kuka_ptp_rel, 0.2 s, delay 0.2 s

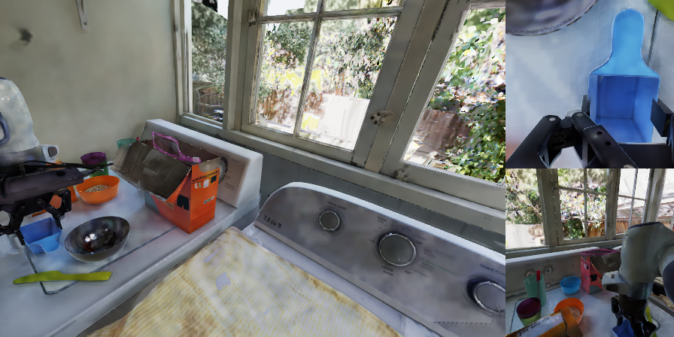R joints 39 -16 8 -172 5 158 -57, 218 224 38, 1 0 -100, -99 -16 -1, 60. Camera 248 -375 430, 70 59 -40, 67 -73 12

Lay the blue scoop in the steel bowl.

PTP_REL {A1 -0.06, A2 0.11, A3 0.06, A4 0.11, A5 0.01, A6 0.00, A7 0.00}
GRIP(20.2)
